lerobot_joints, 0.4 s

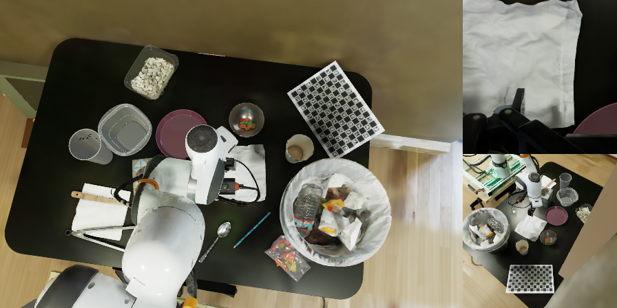R joints -39 26 24 -129 -23 150 -9, 514 -127 110, -2 -1 -100, -19 98 0, 88. Camera 340 -230 1188, 21 5 -98, 20 -98 0
{"j1.pos": -39.2, "j2.pos": 25.7, "j3.pos": 23.7, "j4.pos": -129.2, "j5.pos": -22.8, "j6.pos": 150.3, "j7.pos": -9.0, "grip.pos": 99}

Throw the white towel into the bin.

{"j1.pos": -40.0, "j2.pos": 26.5, "j3.pos": 24.5, "j4.pos": -127.9, "j5.pos": -22.7, "j6.pos": 150.2, "j7.pos": -10.9, "grip.pos": 99}
